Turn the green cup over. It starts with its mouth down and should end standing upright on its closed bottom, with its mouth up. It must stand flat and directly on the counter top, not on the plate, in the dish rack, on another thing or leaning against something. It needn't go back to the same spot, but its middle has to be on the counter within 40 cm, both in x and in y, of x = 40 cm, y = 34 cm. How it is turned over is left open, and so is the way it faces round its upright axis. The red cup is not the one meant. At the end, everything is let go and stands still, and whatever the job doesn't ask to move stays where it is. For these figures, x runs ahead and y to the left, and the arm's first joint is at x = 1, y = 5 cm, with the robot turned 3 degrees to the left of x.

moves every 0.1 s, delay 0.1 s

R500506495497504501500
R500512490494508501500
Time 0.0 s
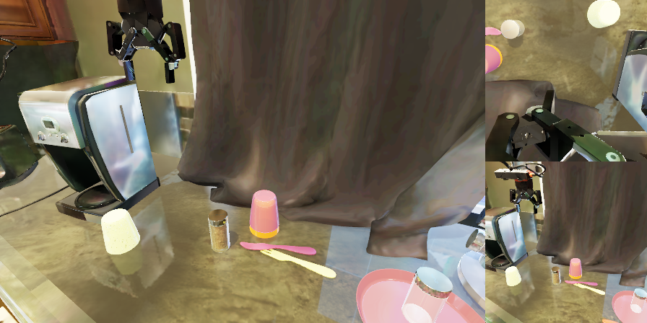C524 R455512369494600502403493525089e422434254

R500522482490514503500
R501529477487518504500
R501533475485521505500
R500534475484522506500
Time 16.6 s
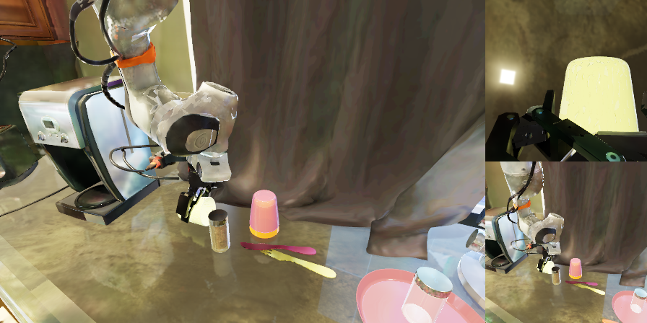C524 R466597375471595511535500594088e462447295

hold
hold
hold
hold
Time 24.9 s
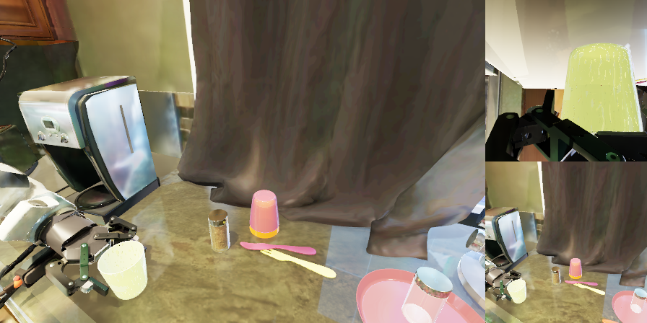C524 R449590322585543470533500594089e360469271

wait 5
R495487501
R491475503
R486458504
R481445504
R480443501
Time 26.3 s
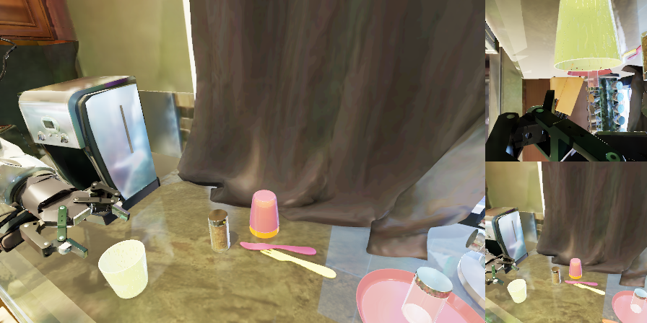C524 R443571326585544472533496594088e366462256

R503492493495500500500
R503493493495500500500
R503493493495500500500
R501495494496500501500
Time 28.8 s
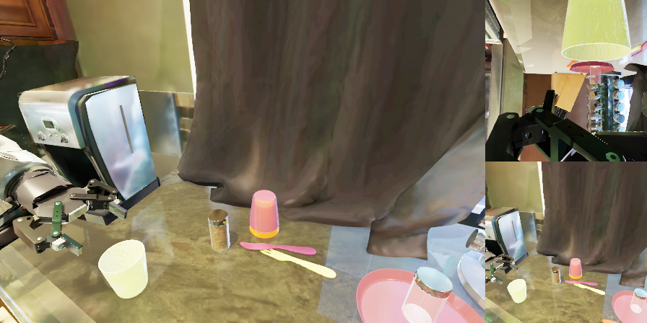C524 R443568324585543470533501594088e368459255

hold
hold
hold
hold
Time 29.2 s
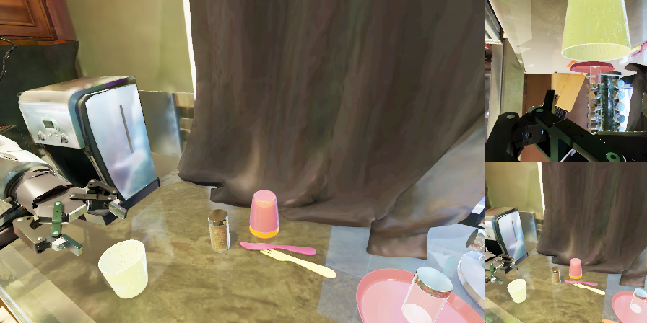C524 R443568324585543470533501594088e368459255

hold
hold
hold
hold
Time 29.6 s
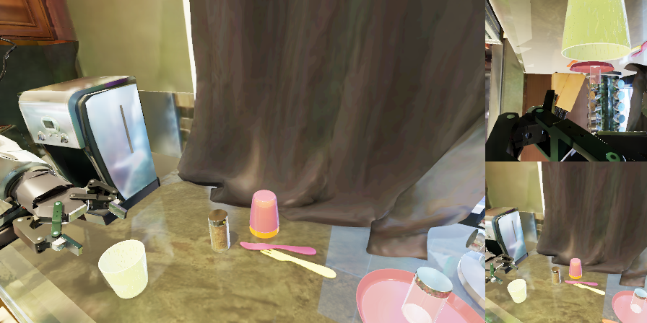C524 R443568324585543470533501594088e368459255

done
